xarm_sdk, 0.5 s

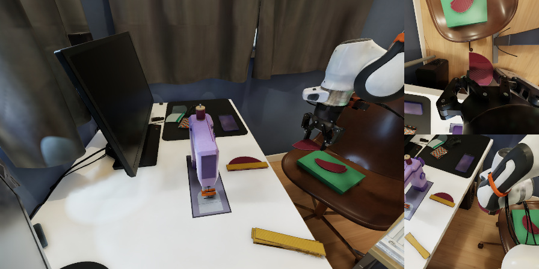R 368 68 55, -2 3 -100, -99 14 2, 70. Camera 98 691 460, 74 -39 -55, -48 -88 -2
arm.set_servo_cartesian([368.2, 67.6, 54.6, 178.9, 1.4, -98.0])
arm.set_gripper_position(667)

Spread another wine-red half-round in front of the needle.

arm.set_servo_cartesian([356.2, 142.8, 88.7, 180.0, 0.0, -75.6])
arm.set_gripper_position(567)
